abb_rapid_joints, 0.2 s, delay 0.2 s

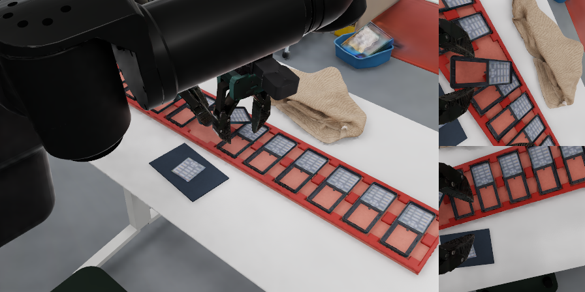R joints -103 -20 114 -94 92 -69 -8, 416 -84 102, -1 -1 -100, -97 26 1, 59. L joints -51 37 -66 -106 97 53 55, 461 45 64, 47 -21 -86, -50 -86 -7, 54. Camera -182 -559 763, 55 49 -67, 67 -75 0
T_ROB_R: MoveAbsJ [-102.6,-19.6,114.1,-94.0,92.3,-68.6,-8.2], vmax, fine, tool0;
T_ROB_R: g_MoveTo 59.2;
T_ROB_L: MoveAbsJ [-50.8,36.8,-65.9,-105.8,96.6,52.8,54.5], vmax, fine, tool0;
T_ROB_L: g_MoveTo 53.7;

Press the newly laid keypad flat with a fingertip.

T_ROB_R: MoveAbsJ [-103.5,-20.9,114.1,-95.4,92.6,-68.5,-8.7], vmax, fine, tool0;
T_ROB_R: g_MoveTo 60.2;
T_ROB_L: MoveAbsJ [-40.0,35.8,-64.7,-109.8,91.1,35.5,67.1], vmax, fine, tool0;
T_ROB_L: g_MoveTo 40.3;
